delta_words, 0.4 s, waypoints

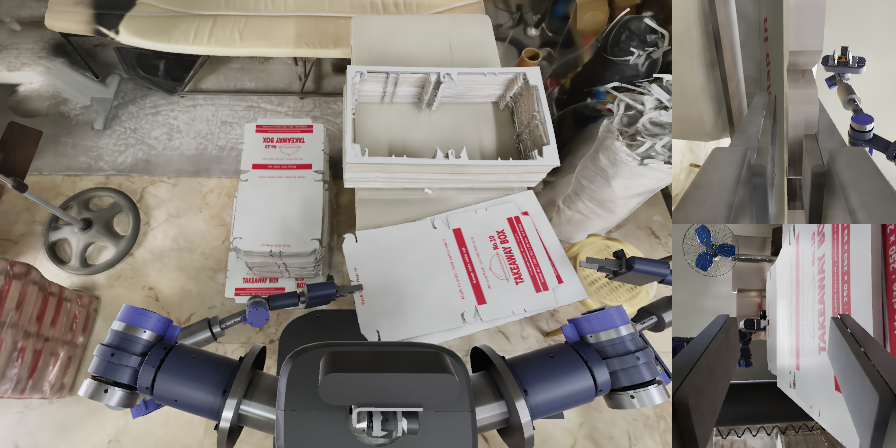R 741 1110 320, -96 15 25, 17 99 4, 37. L 61 1177 258, 96 18 20, 18 -98 3, 8. Camera 1212, 0 93 37, 100 1 0

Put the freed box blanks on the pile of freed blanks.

R down 2 away 2 tipaway 0 close 1 L left 33 up 115 away 75 tipnear 1 cw 9 tipleft 7 close 8
